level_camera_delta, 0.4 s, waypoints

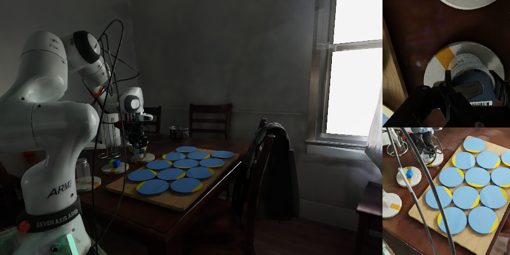R -302 382 1206, -1 100 0, -78 -1 63, 52. Camera 437, -1 21 98, 100 4 0

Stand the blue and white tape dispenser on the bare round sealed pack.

R502503503499500499460
